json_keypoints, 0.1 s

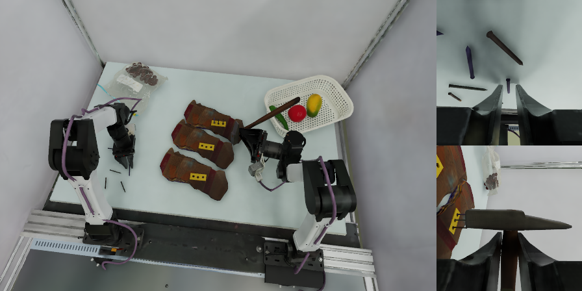R 374 -95 164, 17 99 -4, 2 4 100, 20. L 271 330 17, -20 -5 -98, 22 -98 1, 17. Camera -91 -43 955, 46 3 -89, 10 -99 2
{"right": {"points": [354.1, -212.9, 168.7, 373.6, -95.4, 143.9, 374.3, -93.9, 183.5]}, "left": {"points": [295.0, 335.8, 134.7, 275.2, 312.0, 17.3, 267.2, 347.8, 17.1]}}

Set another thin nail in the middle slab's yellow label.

{"right": {"points": [354.2, -212.9, 168.7, 373.8, -95.0, 153.7, 374.1, -94.3, 173.7]}, "left": {"points": [294.7, 336.1, 120.4, 268.9, 311.8, 4.2, 260.8, 347.9, 4.4]}}
